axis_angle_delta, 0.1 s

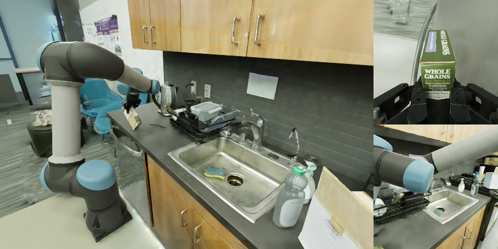R 403 527 267, -4 40 -91, 100 9 0, 27. Camera -130 -598 695, 62 67 -41, 73 -68 0

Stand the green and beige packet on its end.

position: -0.1 -0.8 0.4; rotation: 0.99 0.06 -0.09 16.2; gripper: 0.0
